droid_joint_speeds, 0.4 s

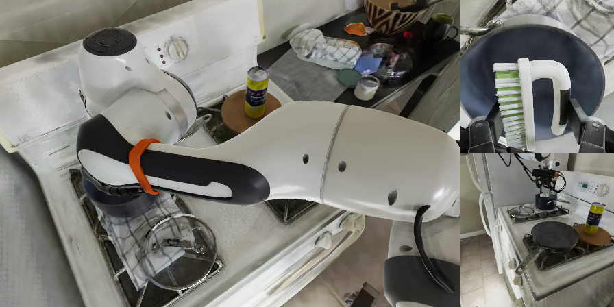R joints 19 39 -3 -64 8 117 -22, 761 258 151, 19 17 -97, -57 82 3, 64. Camera 333 342 732, 40 -40 -82, -71 -71 0

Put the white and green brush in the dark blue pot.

[0.00, 0.04, 0.00, -0.13, 0.01, 0.17, -0.03, 0.72]
